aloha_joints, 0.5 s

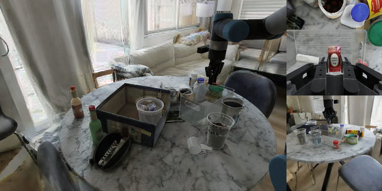R joints -217 -72 98 -116 -90 -39, 551 -244 175, 0 0 -100, 4 -100 0, 23. Camera 107 520 520, 71 -53 -46, -61 -79 -3
[-3.782, -1.248, 1.703, -2.028, -1.572, -0.681, 0.27]

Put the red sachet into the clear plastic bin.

[-3.780, -1.091, 1.825, -2.303, -1.572, -0.679, 0.00]
